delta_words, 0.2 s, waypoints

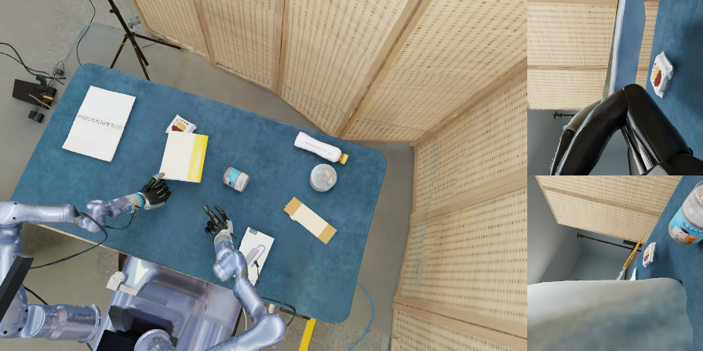R -188 1231 194, -38 -5 92, 19 97 13, 98, tips -18 75 134, -25 157 139, -29 80 83, -46 75 78, -61 73 66. L -358 1240 321, 27 2 96, 2 100 -2, 8, tips 11 97 108, 33 107 138, 31 75 86, 43 76 68, 56 77 54. Camera 1385, 0 97 25, 100 0 0

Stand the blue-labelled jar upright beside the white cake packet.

R right 6 up 5 away 5 tipaway 3 ccw 4 tipright 4 open 7t500500500i500500500 L left 9 up 10 away 30 tipnear 3 ccw 5 tipleft 2 close 8t500500500
